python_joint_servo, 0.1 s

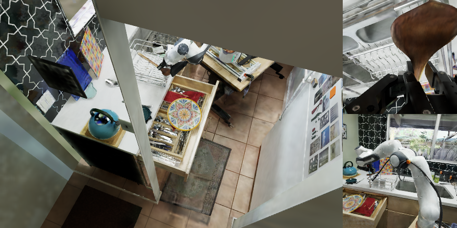R joints 20 23 -19 -83 -28 109 94, 702 -80 429, 9 -56 -82, 99 12 3, 24. Camera 1392 833 1693, -34 -39 -86, -75 66 -1
arm.servo_j([0.342, 0.403, -0.334, -1.454, -0.488, 1.900, 1.641])
arm.gripper.move(0.024)

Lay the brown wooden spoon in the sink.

arm.servo_j([0.311, 0.354, -0.356, -1.503, -0.454, 1.875, 1.654])
arm.gripper.move(0.000)
